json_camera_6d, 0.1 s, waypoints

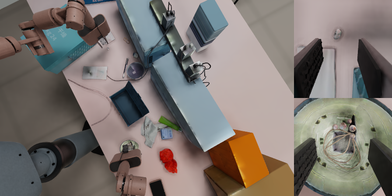R -106 304 837, -3 -2 100, 97 -23 2, 56. L -264 -330 857, 1 9 100, -78 62 -5, 36. Camera 911, -1 -9 -100
{"right": {"position": [-0.106, 0.304, 0.837], "rotation": [-0.232, -0.972, -0.024, 0.972, -0.233, 0.021], "gripper": 0.056}, "left": {"position": [-0.264, -0.330, 0.857], "rotation": [0.624, 0.777, -0.076, -0.781, 0.622, -0.051], "gripper": 0.036}}

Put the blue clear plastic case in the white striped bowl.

{"right": {"position": [-0.104, 0.300, 0.807], "rotation": [-0.231, -0.973, -0.023, 0.973, -0.231, 0.014], "gripper": 0.055}, "left": {"position": [-0.264, -0.330, 0.857], "rotation": [0.619, 0.781, -0.082, -0.785, 0.617, -0.050], "gripper": 0.036}}
